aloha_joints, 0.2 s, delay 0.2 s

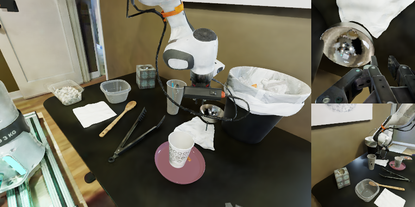R joints -7 39 -2 -109 55 166 -94, 682 -138 119, 41 9 -91, -50 86 -14, 25. Camera 90 -447 501, 58 60 -55, 74 -67 6
[-0.128, 0.689, -0.043, -1.897, 0.961, 2.905, -1.632, 0.28]

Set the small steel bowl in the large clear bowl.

[-0.153, 0.872, 0.004, -1.730, 0.981, 2.946, -1.657, 0.28]
